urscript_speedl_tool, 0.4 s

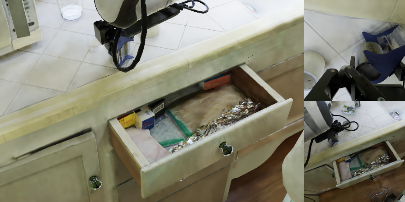R -80 708 865, -14 97 19, -80 0 -60, 62. Camera 757, 0 73 68, 100 0 0

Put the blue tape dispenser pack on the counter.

speedl(in_tool([0.004, -0.001, 0.017, 0.00, 0.00, 0.00]), a=5)
rq_move(193)
